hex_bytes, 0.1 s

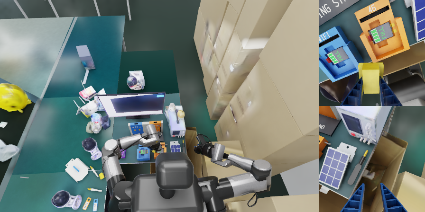R 290 1278 471, -27 82 51, 88 0 47, 26. L -43 1286 438, 1 100 0, 93 -1 -37, 23. Camera 1450, 0 83 55, 100 0 0

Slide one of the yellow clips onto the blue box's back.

800800800800800800BE58548AF90B7EF80C781EF2
